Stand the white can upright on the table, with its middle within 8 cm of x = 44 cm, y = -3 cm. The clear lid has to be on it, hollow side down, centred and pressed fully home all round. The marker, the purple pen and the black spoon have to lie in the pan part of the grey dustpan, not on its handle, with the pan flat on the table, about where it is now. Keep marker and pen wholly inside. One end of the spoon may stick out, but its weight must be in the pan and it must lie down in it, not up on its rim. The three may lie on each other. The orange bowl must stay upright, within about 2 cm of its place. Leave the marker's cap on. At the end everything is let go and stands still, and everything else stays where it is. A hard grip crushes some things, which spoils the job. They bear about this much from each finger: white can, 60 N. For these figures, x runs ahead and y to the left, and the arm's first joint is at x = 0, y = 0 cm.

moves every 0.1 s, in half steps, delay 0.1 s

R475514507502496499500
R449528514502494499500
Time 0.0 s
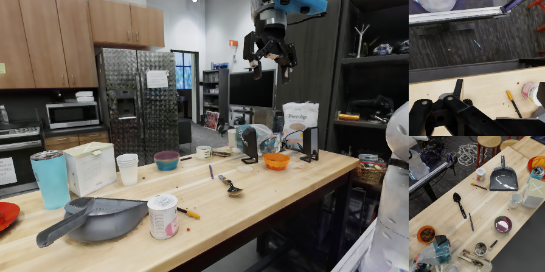C514 R540502381501595468411486456089e615444312

R447530513502494499500
R430532516502492499500
R419530519502492499500
R406528525503490501500
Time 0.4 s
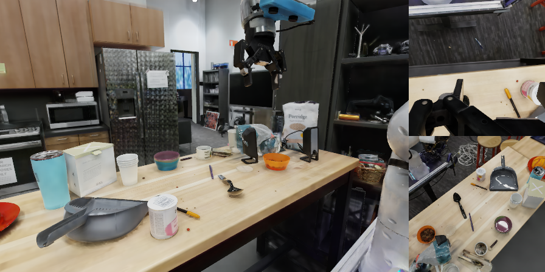C514 R532507383503595470413488453089e611442316

R425518519503492501500
R420508521502492499500
R413498522502492499500
R402492525503492501500
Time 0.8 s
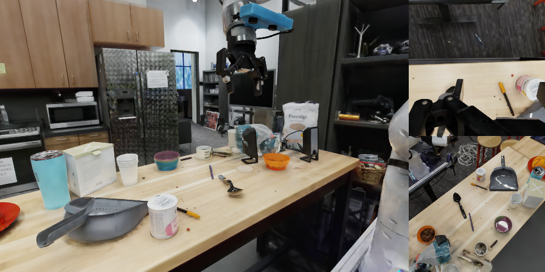C514 R522510386505596472415489448089e605439323

R421492520
R418488522502496499500
R414482524502494499500
R402474527504494500500
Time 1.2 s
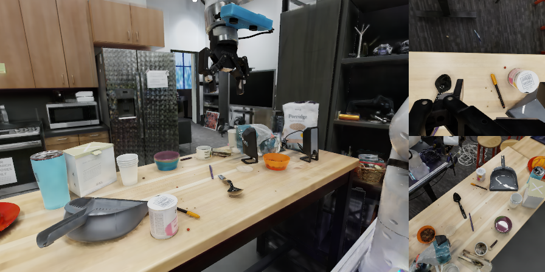C514 R510508389506596473418489443089e597438330

R422480522
R420486523504494498500
R418492526505492496500
R408492531506492495500
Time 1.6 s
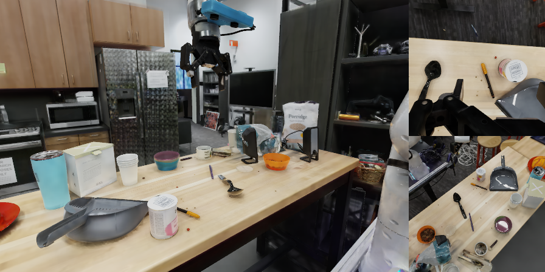C514 R500506391506596474420489441089e591438336

R407516531506490495500
R410538530506490495500
R417558531506488495500
R429574528507490497500
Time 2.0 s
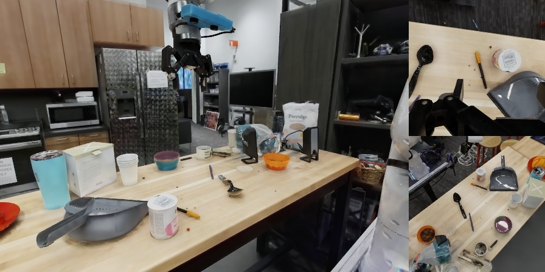C514 R486511394509597477424491435089e582439344

R438582524507490497500
R446586522507490497500
R464562517505492498500
R465562516506492499500
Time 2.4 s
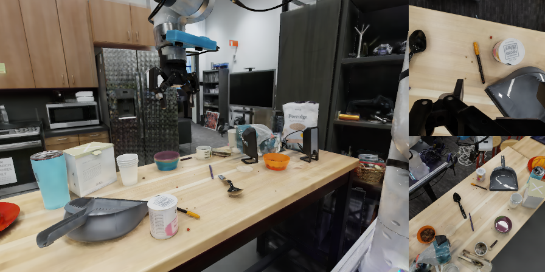C514 R480521396511597479427493432089e576441349

R465566516507490501500
R462578517507488501500
R473564512506490499500
R476572511506488499500
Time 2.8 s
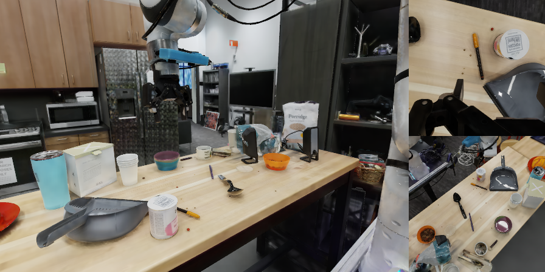C514 R474531398511597480429494430089e571443353

R480578509506488499500
R478590510507486501500
R487572506506490499500
R494578505506488499500
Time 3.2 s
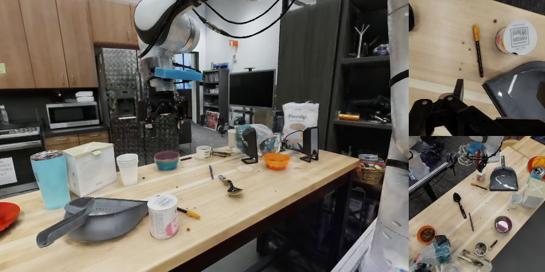C514 R471542399512598482432495427089e566445356

R497582503507488501500
R499592503507486501500
R504572500506490499500
R506578499506488499500
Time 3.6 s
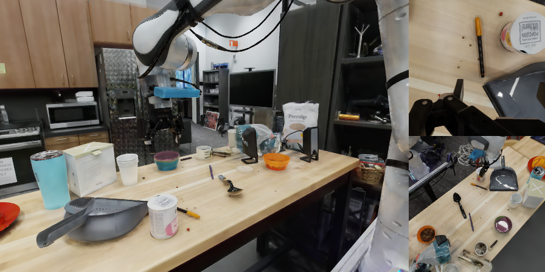C514 R470553400513598484435496424089e563448359

R507582501507488501500
R507592501507486501500
R508572499507488501500
R508576499506488499500
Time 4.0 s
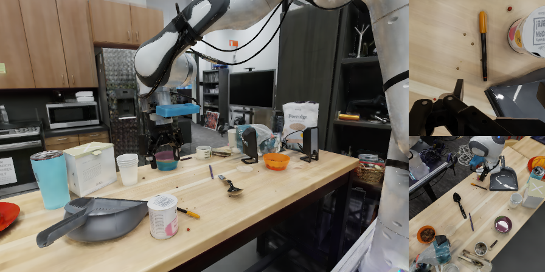C514 R469565400513598487439497421089e560450361

R508572499507490501500
R508572499505490502500
R508568499505490502500
R509552500504490500500
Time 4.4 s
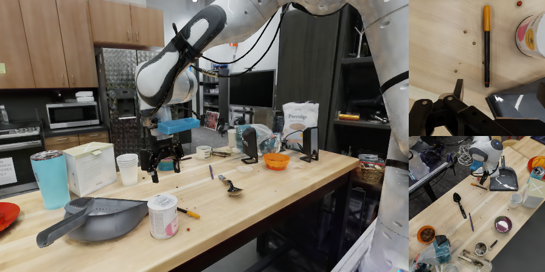C514 R469574399513598488441498419089e557452363

R509542500504492500500
R509534500504494500500
R511530500504496500500
R511528500504496500500
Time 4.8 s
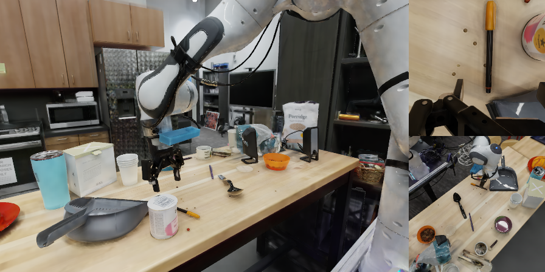C514 R469580399513599489443498418089e555454364

R511526500
R511526500
R511526500
R512522501
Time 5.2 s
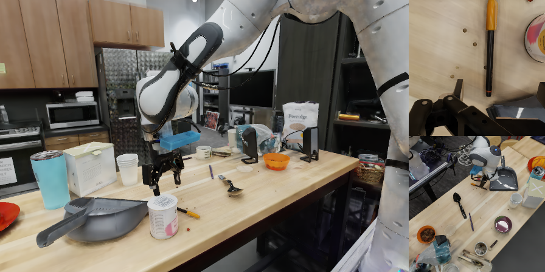C514 R470583399513599489443498418089e554455365

R512516501
R512510501
R512506501
R510506502
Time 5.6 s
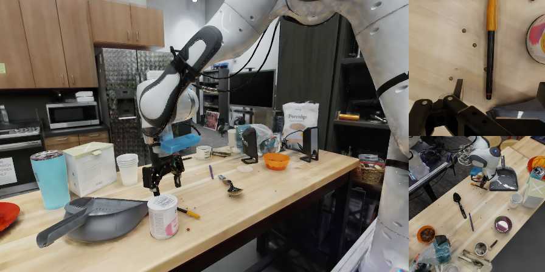C514 R470585399513599489444499417089e554455366

R510504502
R509500500
R506498499
R504494500
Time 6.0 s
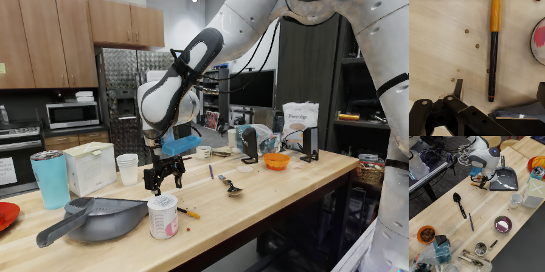C514 R471586399513599491444500417089e554455365

R504492498
R502492499
R502496499
hold
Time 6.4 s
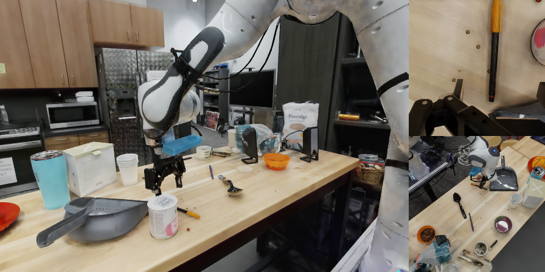C514 R471585399513599491444500417089e554455365

hold
hold
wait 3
R495504502501498502460
R492510506502498504460
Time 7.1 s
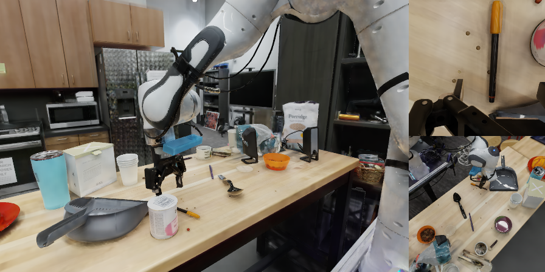C514 R471585399513599491444500417087e554455365

R488514508503498507460
R487518510503498507460
R487520510505498506466
R485520511505498506475
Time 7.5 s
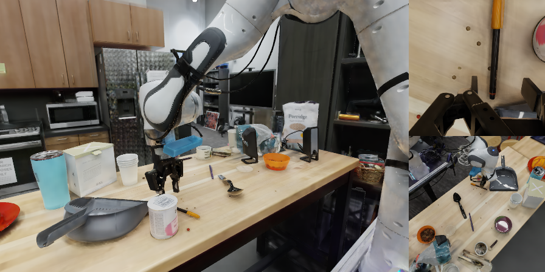C514 R470586400510599493445500417049e554455365

R483522510504498509484
R484522507503498507494
R487524506
R490526507
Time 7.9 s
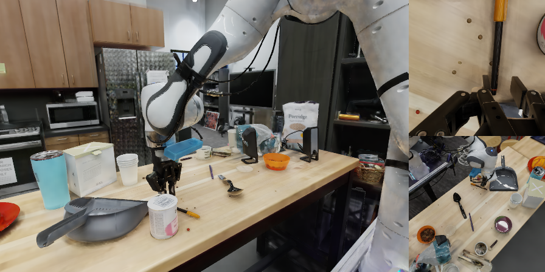C514 R469588401507600496445500416033e554455365

R489528505502498504500
R489530505
R491532504
R491528504
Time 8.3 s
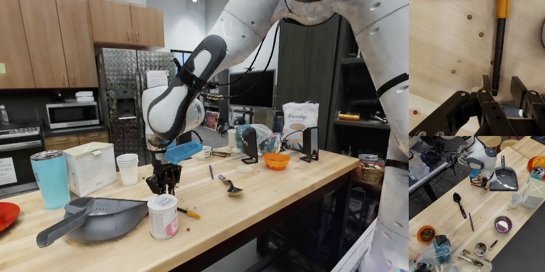C514 R468590402506600497446500416033e553456366

R491526504
R493524503
R493522503
R493522503
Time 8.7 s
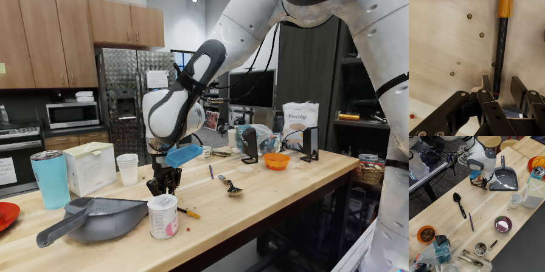C514 R468593402505600497446500416033e552457366

R493524503
R493524503
R493526503
R493526503
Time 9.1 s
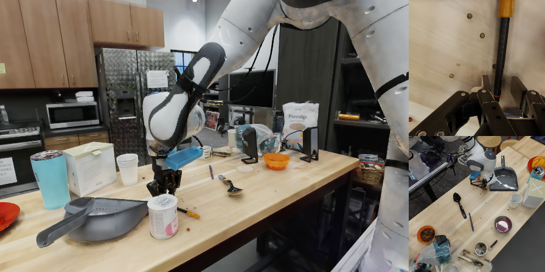C514 R468594402505600497446500416033e551458367

R493526503
R493524503
R493524503
R500500500
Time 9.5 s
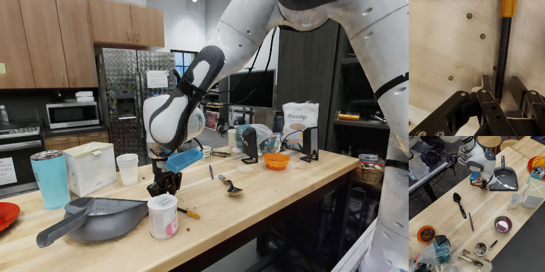C514 R468596402505600497446500416033e551458367

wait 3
R500500500500500500467
R500500500500500500467
R500500500500500500469
R502502499500500500479
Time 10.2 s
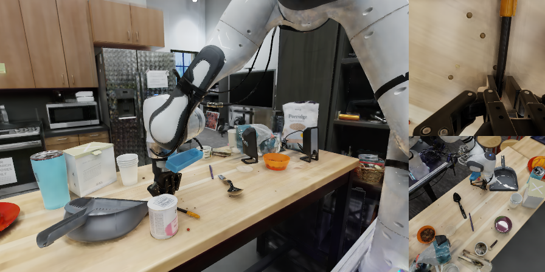C514 R468595402505600497446500416012e551458367

R502502499500500500488
R500502500500500500491
R500502500500500500491
R500502500500500500491
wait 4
R500468500
R500436500
R500390500
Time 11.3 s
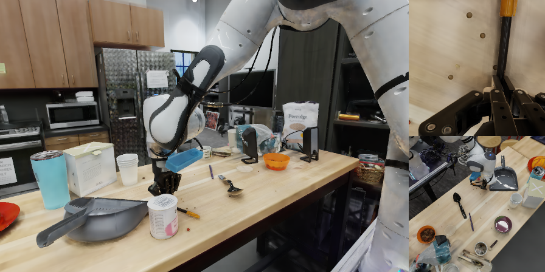C514 R468594402505600497446500416009e552457366

R503352497
R489330496497512497491
R476322496495524498491
R453338499493538499491
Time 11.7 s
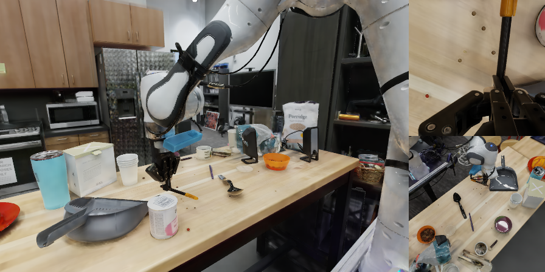C514 R467574404505600500442503418009e558451361

R436360500494546501491
R417392501491552500491
R402418501491554500491
R390450504490552498491
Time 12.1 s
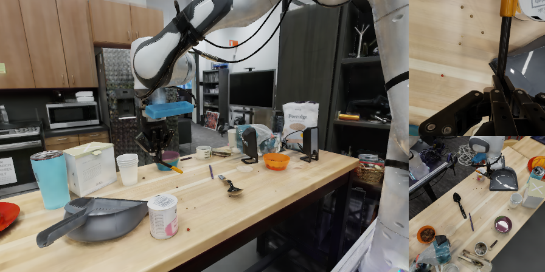C514 R459555405503600500424502435009e559450359

R382476507488548499491
R394494509488538499491
R394512513490540498491
R392520514490542498491
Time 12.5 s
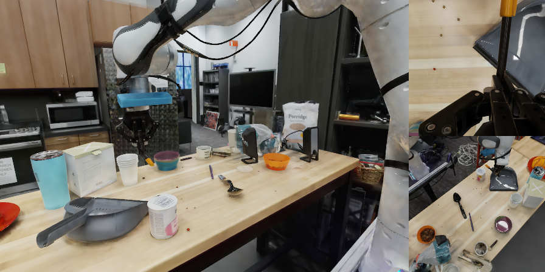C514 R446551407502600498411501454009e552455362

R408518511490536498491
R414534508490536498491
R417552507492540497491
R434548504492534497491
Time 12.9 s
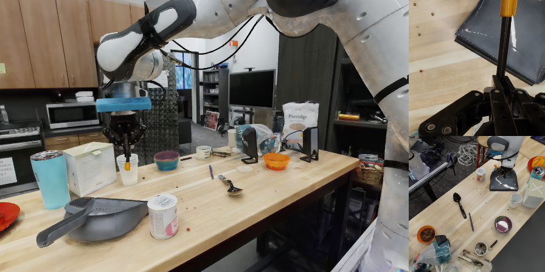C514 R435556409501600498404500473009e543464365

R441562501492534497491
R446572498491536500491
R451570498491534500491
R447578500492536501491
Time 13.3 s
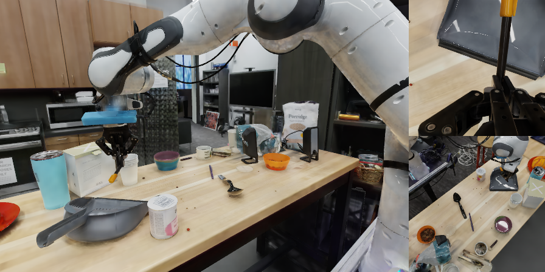C514 R429566410502600497400502490009e537472367

R444582501495538502491
R445578501495536502491
R448580482495530502491
R449578466495524502491
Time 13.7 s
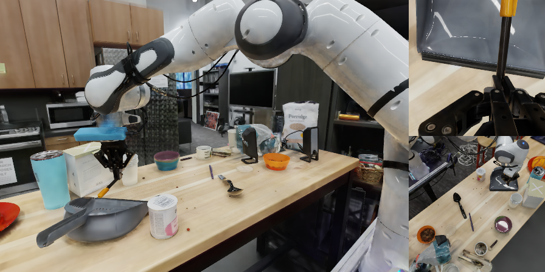C514 R425577411501600496400502508009e532479368

R457562463495516502491
R462550456495510502491
R469540455495506502491
R473532455495504502491
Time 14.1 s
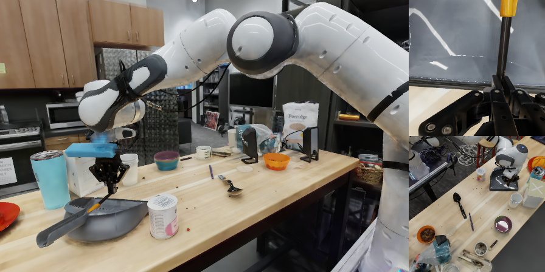C514 R421586405501600496401502515009e528484367

R479528459495502502491
R483524464
R488520473
R491518476
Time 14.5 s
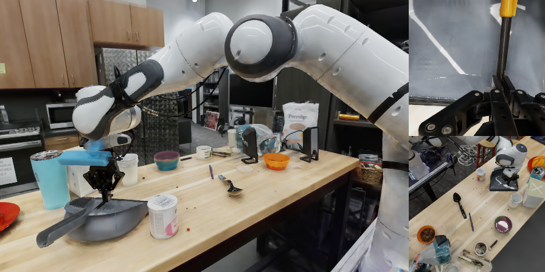C514 R419589401500600496401501515009e527486365

R492518477
R494520476
R495522474
R495522474
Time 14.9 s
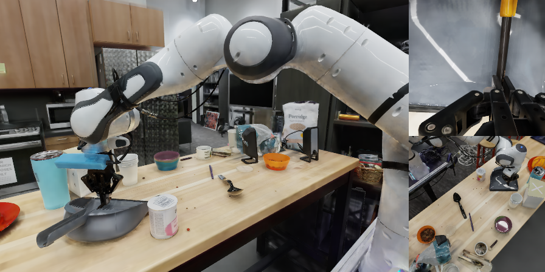C514 R418591399500600496401501515009e526487365

R496520477
R496514482494500501519
R498510486494500501519
R497508488495500502519
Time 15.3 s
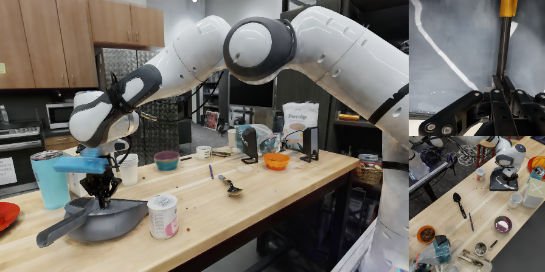C514 R418592398500600496401501515017e526487364

R497508488495500502511
R499508487
R500506489
R499504494
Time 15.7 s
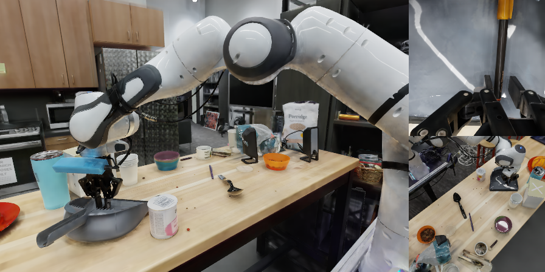C514 R418593397499600494401500517028e526487364

R498502496
hold
hold
hold
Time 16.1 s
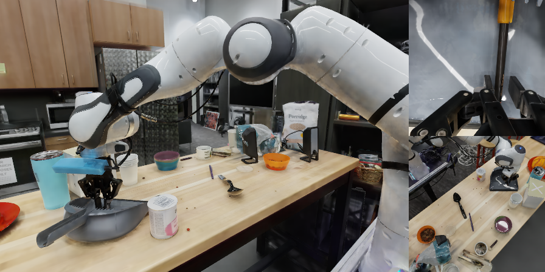C514 R418593396499600494401500516028e526487364

hold
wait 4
R505470506
R509442511
R534442531502498499500
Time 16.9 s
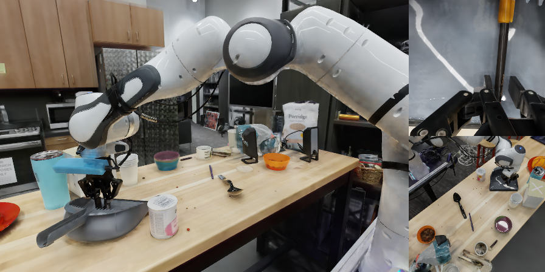C514 R418592397499600494401500515028e526486364

R556448547
R583466557498496496500
R574480541498498495500
R575486540498496496500
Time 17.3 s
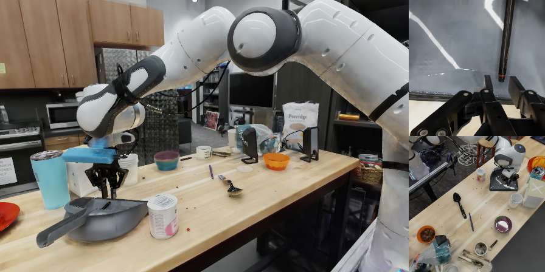C514 R424587405499600495401500514028e529482366

R575488540
R582488546500494500500
R568486533
R571484536498496501505
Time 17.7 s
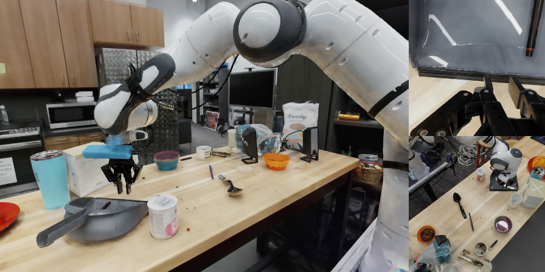C514 R432587413500600496401500512028e533477368

R574482537498496501505
R582484544500494500505
R567484531
R569484535
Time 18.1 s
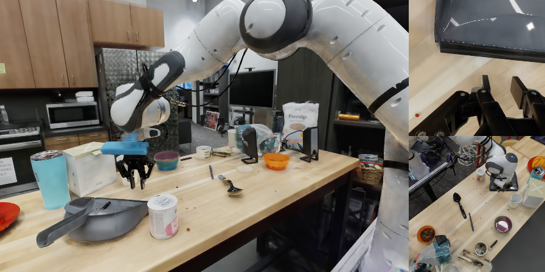C514 R441587421500600496401500510033e537473370

R569484537500496500500
R577484544500494500500
R561484532
R564484535
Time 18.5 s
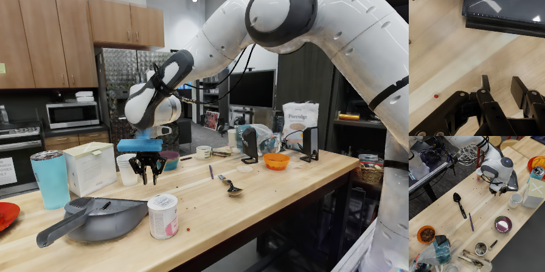C514 R451587429501600497400501508034e542470372

R566484538498494501500
R573484546498494501500
R559484533
R562484535501494502505
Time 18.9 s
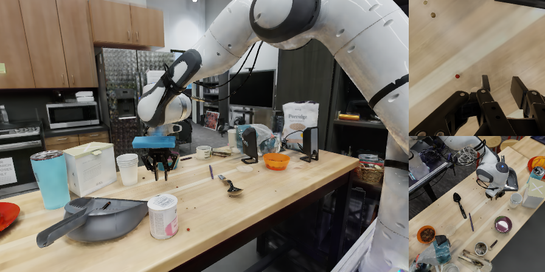C514 R459587436501600497400501506034e545468374

R563486537501494502505
R570486543501494502500
R556486532
R560484534501494502500
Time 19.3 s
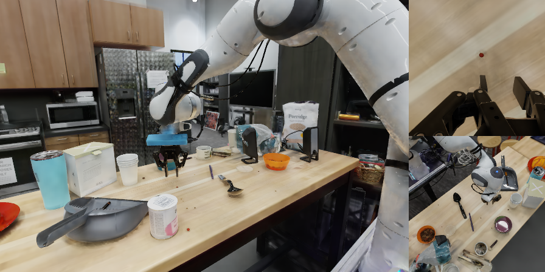C514 R468587443501600498400501504039e548466376

R561484538501494502500
R569484546501494502500
R554484532
R558484535499494503500
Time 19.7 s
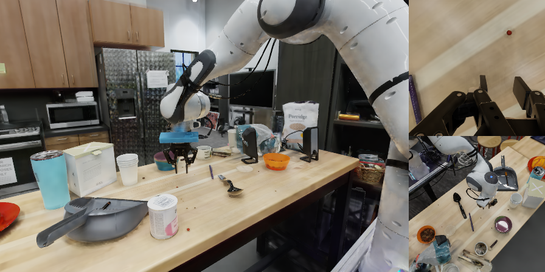C514 R477587451501600498400501502039e551465378

R559484537501494502500
R566486545501494502500
R552486531
R553486535500494500505
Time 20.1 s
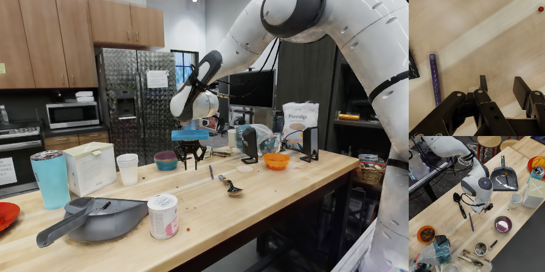C514 R486587458501600499400501501039e554464380

R557486538501494502505
R565486547501492502500
R551486534
R551486536
